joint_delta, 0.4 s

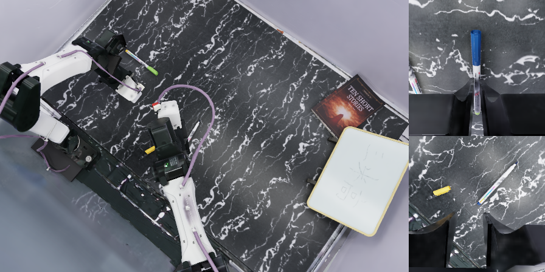R joints 59 96 74 -37 3 9, 211 32 132, 33 41 -85, 77 -64 -2, 41. L joints 7 92 51 -47 19 95, 261 313 24, 7 -33 -94, -100 -4 -6, 9. Camera 159 -132 1101, 13 11 -99, 64 -77 0

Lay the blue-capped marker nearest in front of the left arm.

R527566573420462298501 L503504494477502510491
